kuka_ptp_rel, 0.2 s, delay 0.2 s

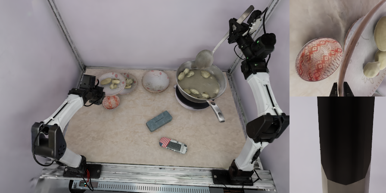R joints 1 113 121 12 -22 12, 576 -320 529, 86 40 31, 44 -90 -6, 9. L joints -8 90 69 -35 6 -84, 399 326 153, 53 -19 -82, 80 -21 56, 5. Camera -127 42 965, 54 4 -84, 5 -100 -1

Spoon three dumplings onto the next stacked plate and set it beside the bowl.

R: GRIP(0.0)
L: PTP_REL {A1 2.22, A2 0.85, A3 -0.85, A4 2.05, A5 -2.05, A6 -2.93}
L: GRIP(0.0)
